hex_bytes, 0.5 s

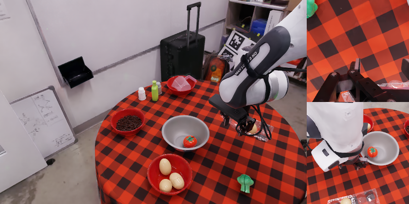R 283 608 569, 1 100 -1, -52 1 85, 63. Camera 718, -3 62 78, 100 5 0

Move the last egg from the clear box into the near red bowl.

4F07EA8048008008003D2
